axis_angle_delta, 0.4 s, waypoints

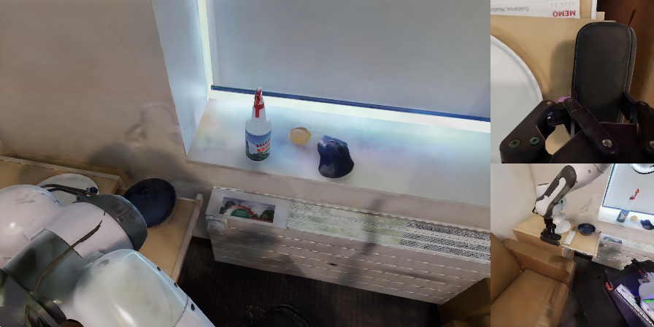R 619 357 54, -3 1 -100, -76 65 3, 52. Camera 9 -3 988, 53 -30 -79, -49 -87 0

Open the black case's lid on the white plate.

position: 2.4 -0.5 -0.8; rotation: -0.58 -0.81 0.04 7.9; gripper: 1.2
